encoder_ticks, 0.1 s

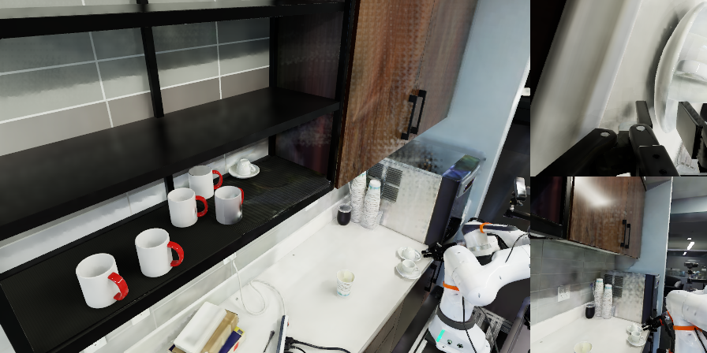R joints 39 -69 -125 -123 3 143 -37, 254 -450 28, 81 29 -51, 42 31 85, 25. Camera -101 1219 1307, 59 -65 -48, -73 -68 0
2487,1264,629,643,2079,3671,1624,25

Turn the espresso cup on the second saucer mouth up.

2460,1278,631,637,2123,3630,1705,30
